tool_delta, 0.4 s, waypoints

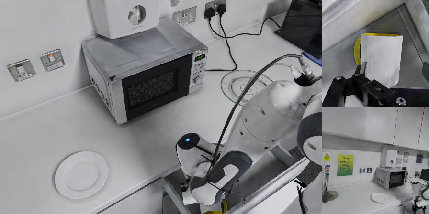R 166 977 435, 25 97 -9, -97 24 -6, 88. Camera 869, 0 73 68, 100 0 0

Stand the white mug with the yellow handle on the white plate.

R505483501504499503499
